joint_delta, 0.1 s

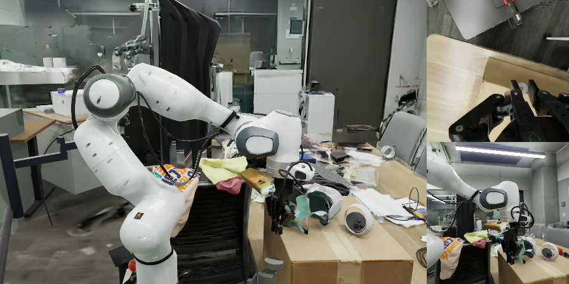R joints -58 -37 30 -153 19 117 -19, 319 -152 333, -1 0 -100, 39 92 0, 13. Camera -526 -789 878, 66 71 -26, 73 -68 0

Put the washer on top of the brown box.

R455585519571472527535501
